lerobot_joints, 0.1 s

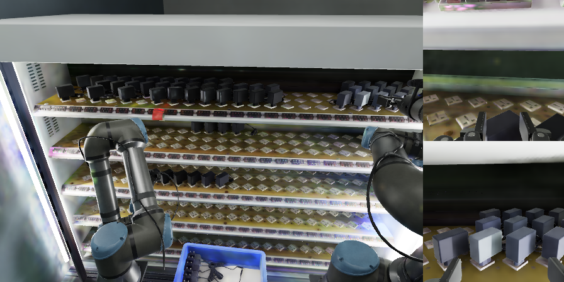R joints -112 -68 -120 0 113 -3, 439 -595 571, 99 0 -11, 1 -100 0, 88. L joints -61 -145 -146 102 70 3, 524 417 108, 98 14 -11, 14 -99 -1, 38. Camera -563 0 889, 88 8 -47, 9 -100 0
{"right_j1.pos": -112.4, "right_j2.pos": -68.0, "right_j3.pos": -120.2, "right_j4.pos": 0.0, "right_j5.pos": 113.3, "right_j6.pos": -3.4, "right_grip.pos": 100, "left_j1.pos": -60.9, "left_j2.pos": -144.9, "left_j3.pos": -145.5, "left_j4.pos": 102.1, "left_j5.pos": 69.9, "left_j6.pos": 3.0, "left_grip.pos": 44}

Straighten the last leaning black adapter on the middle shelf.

{"right_j1.pos": -112.4, "right_j2.pos": -68.0, "right_j3.pos": -120.2, "right_j4.pos": 0.0, "right_j5.pos": 113.3, "right_j6.pos": -3.4, "right_grip.pos": 100, "left_j1.pos": -59.0, "left_j2.pos": -146.5, "left_j3.pos": -151.5, "left_j4.pos": 107.8, "left_j5.pos": 68.1, "left_j6.pos": 3.6, "left_grip.pos": 90}
